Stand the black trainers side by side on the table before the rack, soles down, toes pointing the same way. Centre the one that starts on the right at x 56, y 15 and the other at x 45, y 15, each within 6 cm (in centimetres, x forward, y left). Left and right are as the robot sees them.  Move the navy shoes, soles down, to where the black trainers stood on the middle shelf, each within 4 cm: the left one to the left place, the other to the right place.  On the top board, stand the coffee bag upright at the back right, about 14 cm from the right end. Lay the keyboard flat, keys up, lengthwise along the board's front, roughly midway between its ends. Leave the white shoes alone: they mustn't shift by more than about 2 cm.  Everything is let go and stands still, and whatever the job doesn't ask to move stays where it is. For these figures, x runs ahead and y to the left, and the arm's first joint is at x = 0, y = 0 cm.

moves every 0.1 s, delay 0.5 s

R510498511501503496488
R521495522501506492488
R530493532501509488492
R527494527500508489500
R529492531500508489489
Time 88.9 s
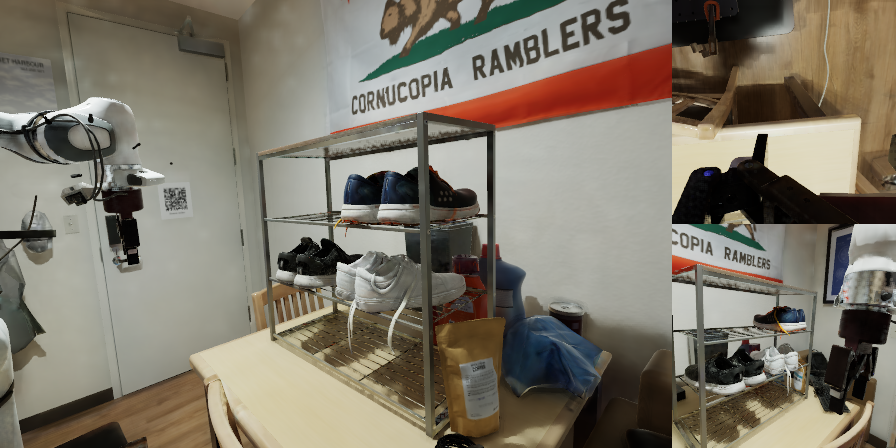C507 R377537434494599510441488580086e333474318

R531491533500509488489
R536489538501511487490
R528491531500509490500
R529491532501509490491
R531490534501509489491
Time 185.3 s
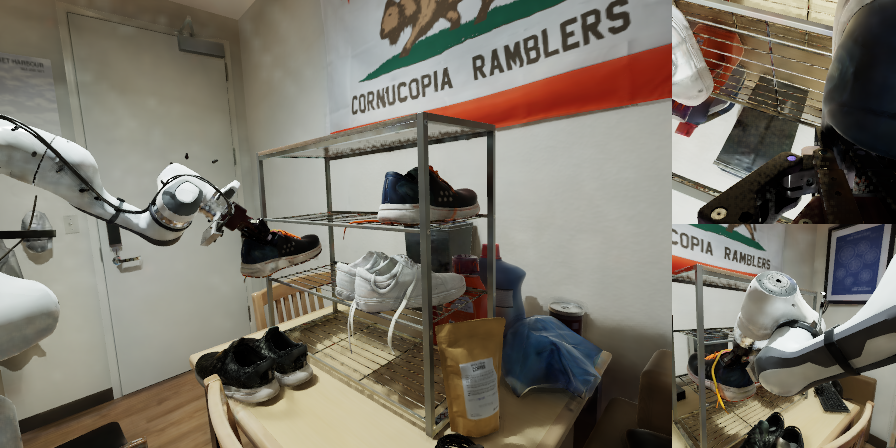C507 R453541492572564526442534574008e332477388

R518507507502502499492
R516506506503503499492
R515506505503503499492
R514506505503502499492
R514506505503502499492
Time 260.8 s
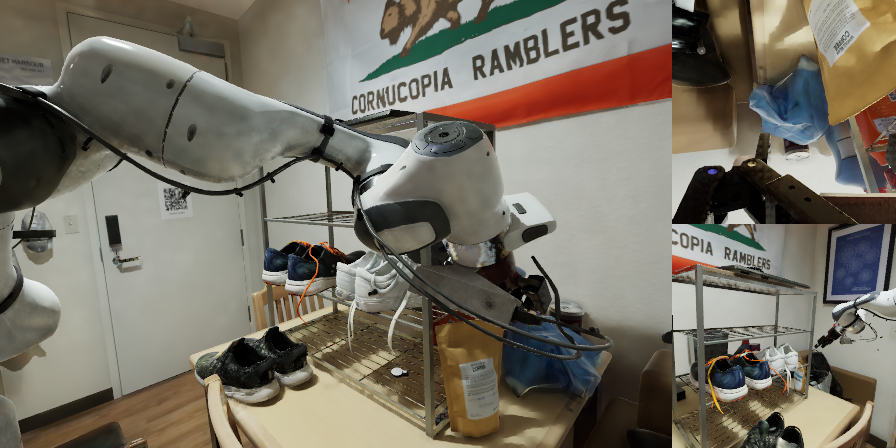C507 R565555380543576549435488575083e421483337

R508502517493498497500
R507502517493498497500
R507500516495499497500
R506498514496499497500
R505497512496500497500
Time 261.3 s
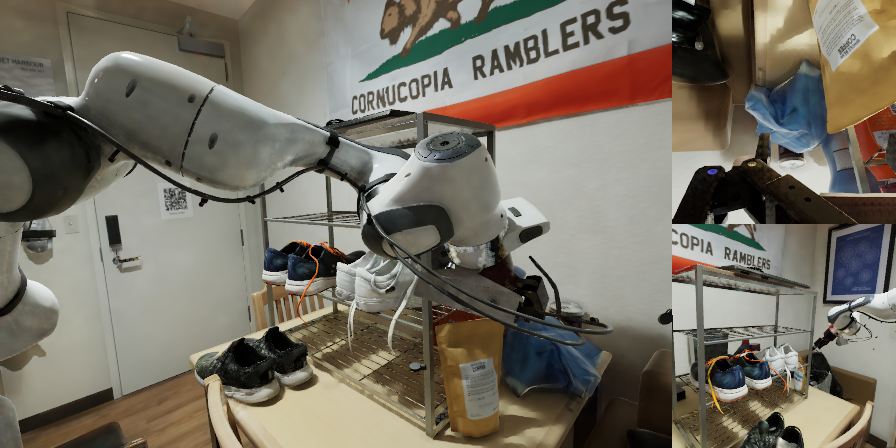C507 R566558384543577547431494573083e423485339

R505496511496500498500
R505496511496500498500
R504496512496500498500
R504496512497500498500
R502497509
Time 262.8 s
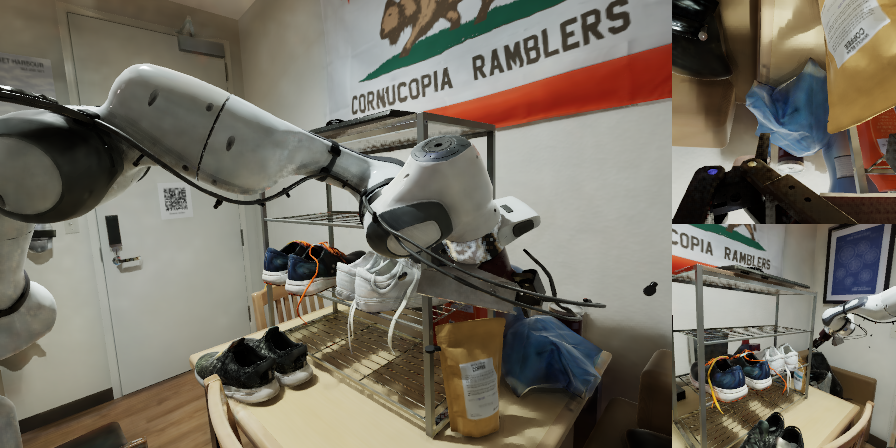C507 R568559388544579542430500572083e425486343

R498499501
R506508510503502498495
R514518518506504496495
R515519519506504496500
R509528527506503496500
R503530530506503496500
R500523527505502497500
R495523524504501498500
R493520518502500498500
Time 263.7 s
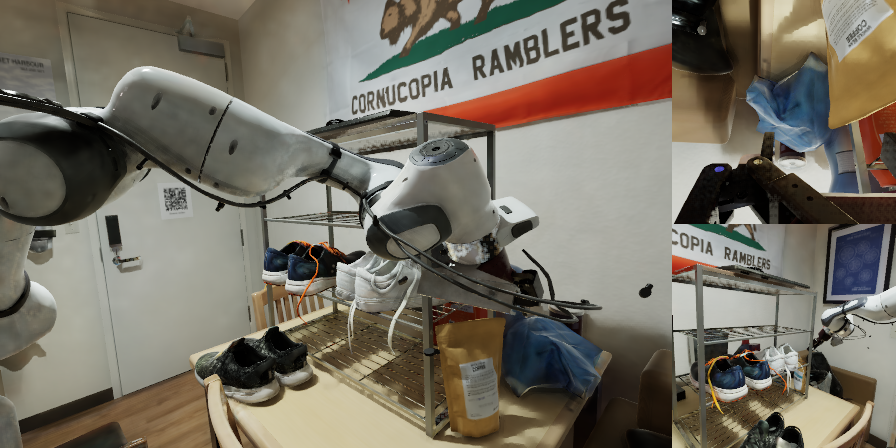C507 R570560391547577544432500573078e426488343

R492519514502499498500
R493516510
R496515509
R499513508501499497500
R500512507501499497500
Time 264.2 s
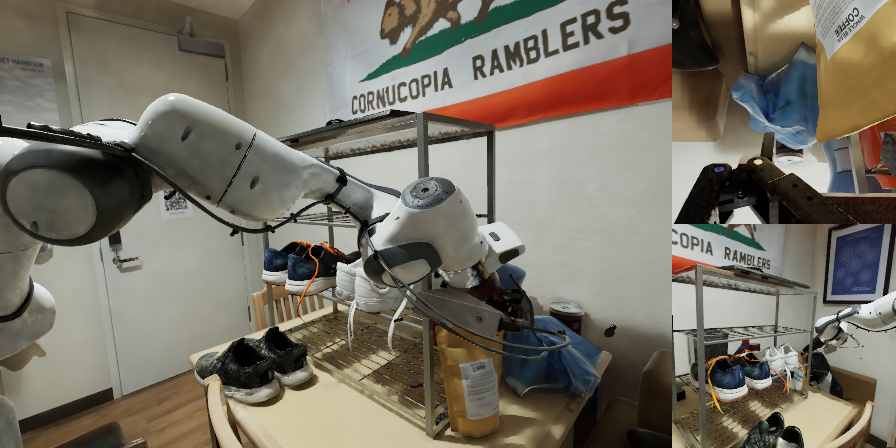C507 R571568400550573547433498575078e429491344

R501512508501499497500
R500511506501499497500
R501509506500499497500
R502508508500498497500
R502508509499498496500
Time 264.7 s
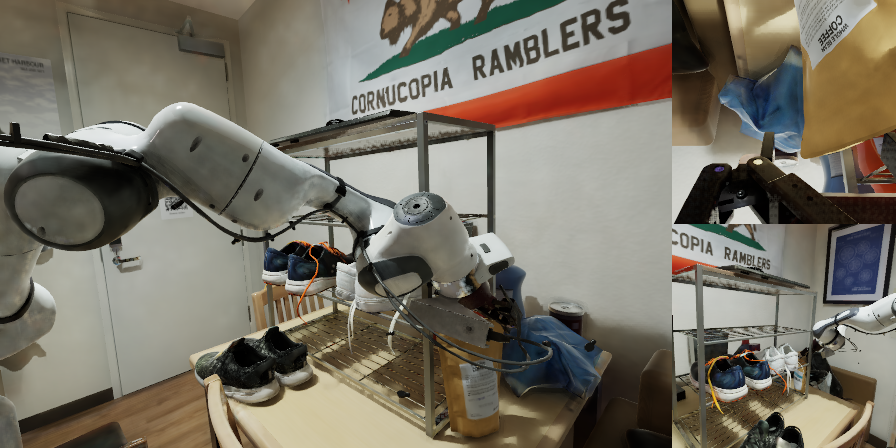C507 R569572404551572548434497575078e430493345

R502507507499498497460
R502506506499499497460
R502506504499499498460
R502505502499499498460
R502505501499499498460
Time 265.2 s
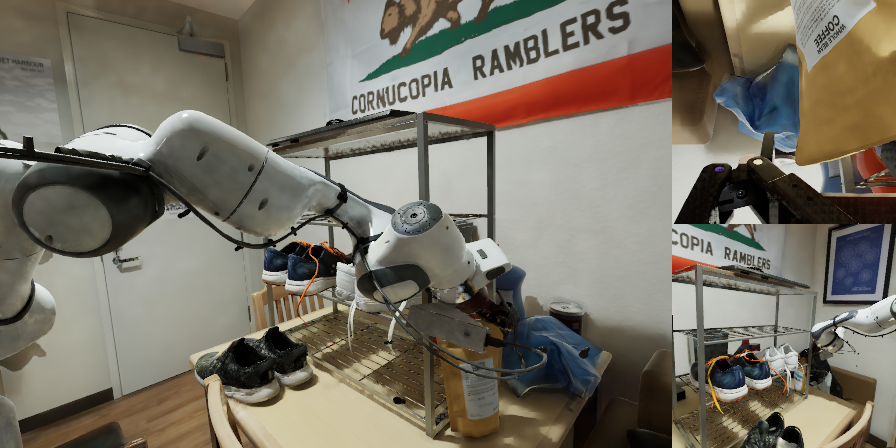C507 R570574406552571549433498574078e431494345

R502505501499499498460
R502505501499499498462
R502505500500500499471
R501504499500500499480
R501503498500500500489
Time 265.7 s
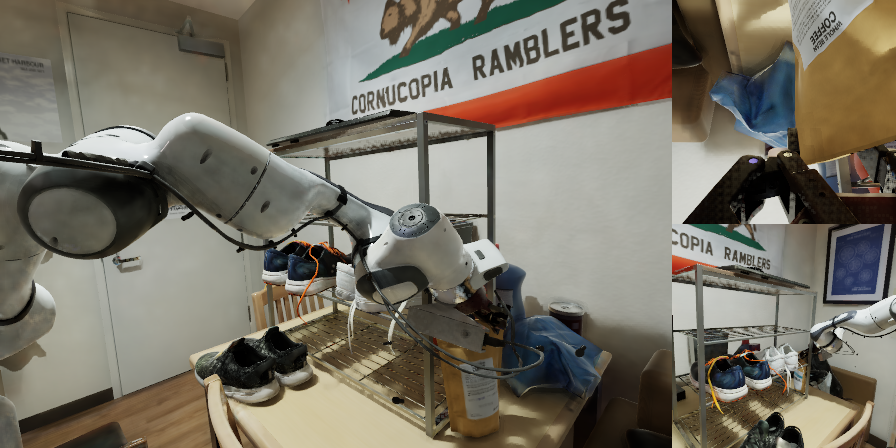C507 R570574407552570549433498574038e432494345

R501502498499500500493
R501502498499500500495
R501502498499500500495
R501502498499500500495
R501502498
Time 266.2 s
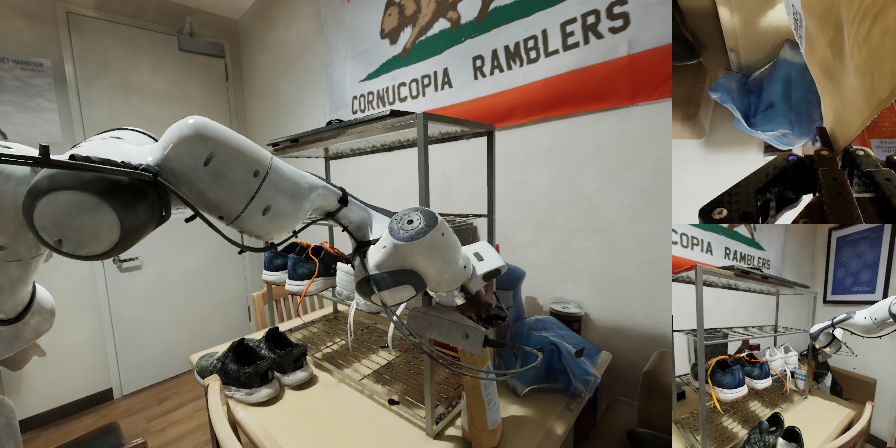C507 R570575408553569549432499574006e432495346

R500502498
R500502498
R500502498
R500502498
R500502498
R500502498
R500502498
R500502498
R500502498
R500502498
R500502498
R500502498
R499502499
R499502499
R499502499
R499502499
R503502495500492500496
R508502490500484500496
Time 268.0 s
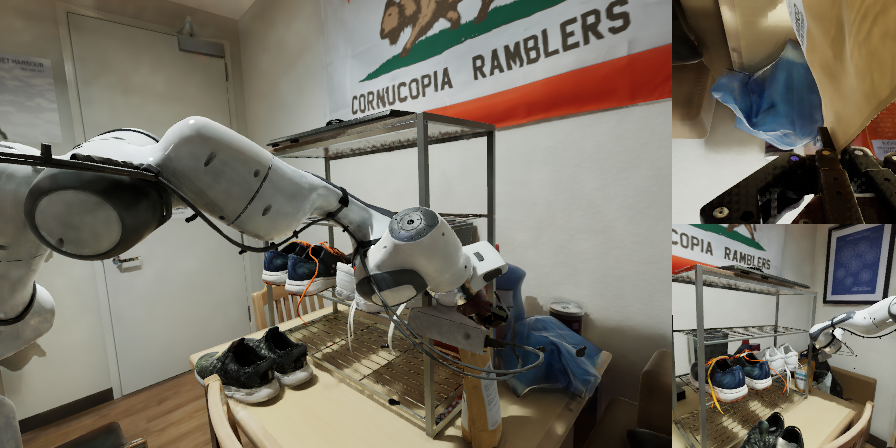C507 R570575407553569549433500574004e432495345

R507502491500485501496
R507502491501489501496
R505502496502494501540
R502502502501496501540
R500502503501497501540
R500495505502498501535
R500488506503498500526
R499486505503499500517
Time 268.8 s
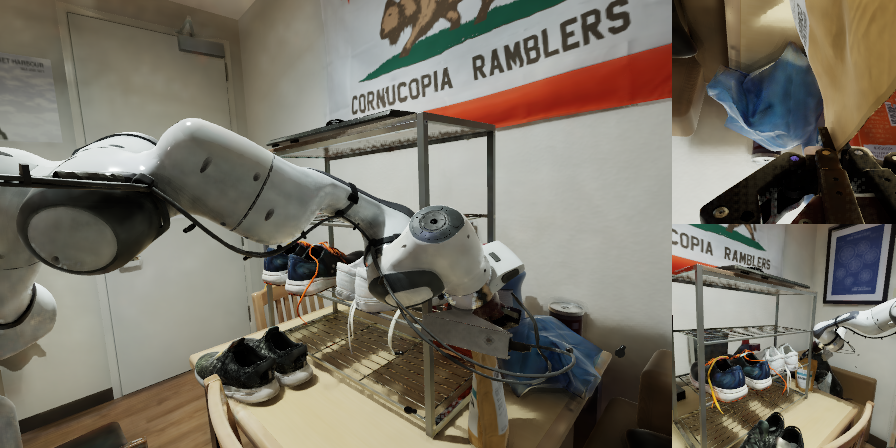C507 R572575404548570553425501566006e434498343

R499490504502499500509
R498496502
R498500501
R498501500
R498501500
